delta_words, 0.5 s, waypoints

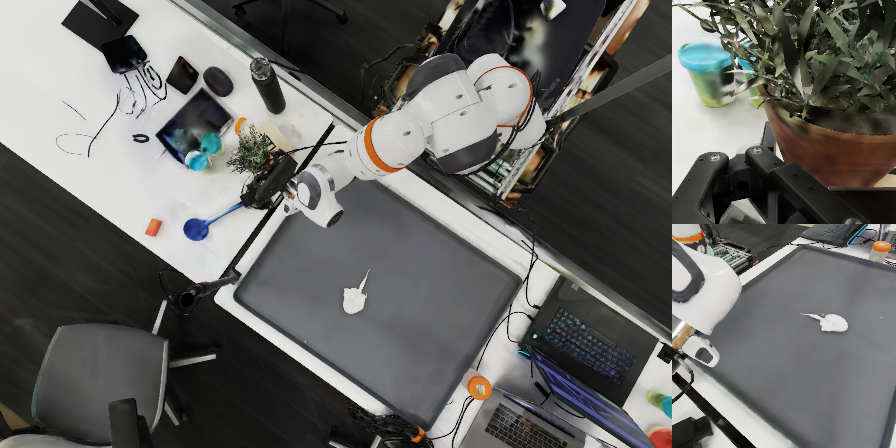R -246 1070 264, -73 37 58, 63 1 78, 76. Camera 1169, 0 100 6, 100 0 0

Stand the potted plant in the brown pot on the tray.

R right 206 near 87 cw 1 close 16
